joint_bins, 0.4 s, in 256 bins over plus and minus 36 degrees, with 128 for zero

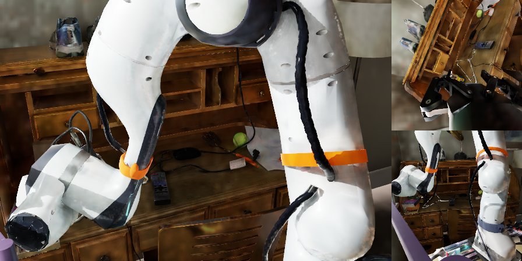R joints 40 17 5 -134 -91 109 30, 522 205 215, 78 -55 -30, -49 -24 -84, 85. Camera -272 450 715, 73 -53 -43, -58 -81 0

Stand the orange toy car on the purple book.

128 128 128 129 130 127 126 255
